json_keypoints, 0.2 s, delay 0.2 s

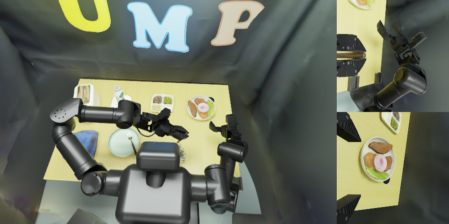R 484 -348 144, 80 20 -57, 25 -97 0, 108. L 299 -126 288, 1 -84 -54, -100 -6 7, 15. Camera -180 -42 1266, 53 1 -85, 4 -100 1
{"right": {"points": [388.5, -372.5, 211.7, 468.4, -286.3, 143.5, 500.0, -410.1, 143.7]}, "left": {"points": [297.3, -25.1, 353.2, 281.8, -126.9, 289.3, 316.3, -124.8, 286.9]}}

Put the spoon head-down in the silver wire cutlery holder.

{"left": {"points": [293.7, -41.4, 353.3, 290.5, -146.5, 294.6, 310.3, -144.0, 292.5]}}
